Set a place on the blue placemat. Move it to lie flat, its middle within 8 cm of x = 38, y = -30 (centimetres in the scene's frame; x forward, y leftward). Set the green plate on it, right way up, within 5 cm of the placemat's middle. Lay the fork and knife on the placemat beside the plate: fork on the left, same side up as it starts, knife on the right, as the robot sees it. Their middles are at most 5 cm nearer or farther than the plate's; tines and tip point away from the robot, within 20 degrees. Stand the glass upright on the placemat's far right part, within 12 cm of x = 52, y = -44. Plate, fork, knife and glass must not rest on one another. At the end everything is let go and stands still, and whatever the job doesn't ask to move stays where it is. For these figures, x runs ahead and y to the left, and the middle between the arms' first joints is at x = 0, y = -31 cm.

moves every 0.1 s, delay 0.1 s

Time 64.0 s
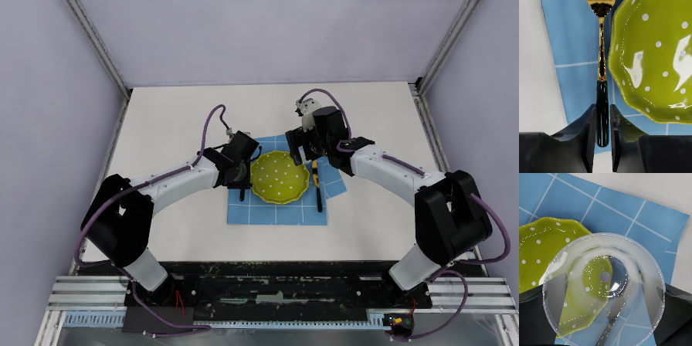C560 R527684378465563569589499546081 L481699353510587548599493493013

R516512536496506497490 L487521493496493506490
R516515528495505497490 L487522493495495507490
R517519527495505497490 L486524492494495508490
R517522526494506497490 L486522491494496508490
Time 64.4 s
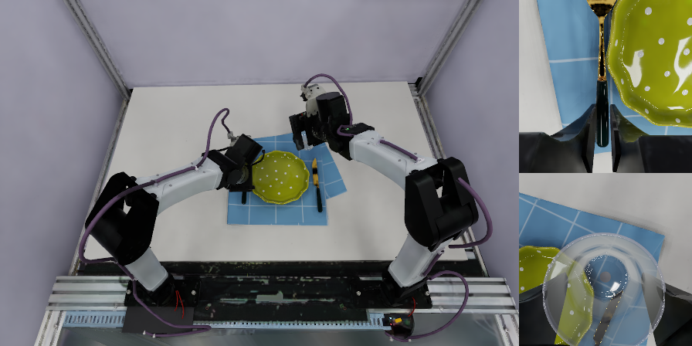C560 R530682389469562572592499540081 L481702352507589546600494496013

R518523530494507497490 L486520491494496508490
R516522523494506497490 L486516492495497508490
R512529512494504497490 L487511493496497507490
R508533502494502498490 L488506494497497506490
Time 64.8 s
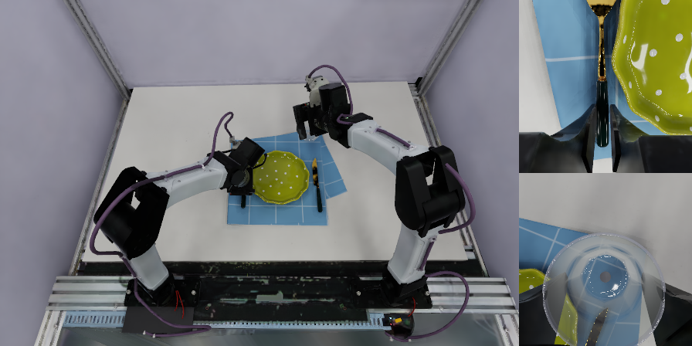C560 R534684399474562574594499534081 L480707351504591541600497496013

R505536500495501498490 L489502496499497505490
R505536500495501499490 L489502496499497505490
R505534499496501499490 L490502497499497504490
R506535496495500498490 L491501497499497504490
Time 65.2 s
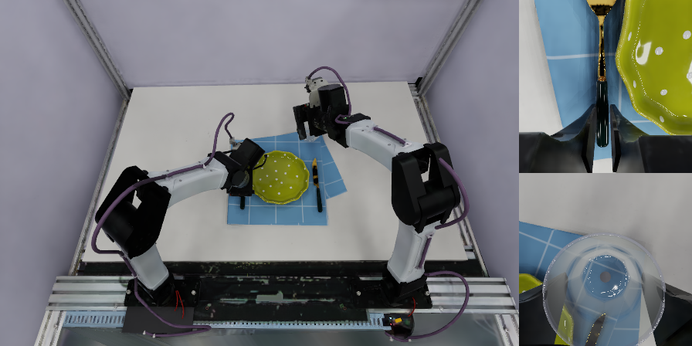C560 R535687401475563574594499533081 L479708350502591540600499497013

R506536495495500498490 L493501498499497503490
R505536494495500498490 L495501499
R505537494494500498490 L497500500
R505537493494500498490
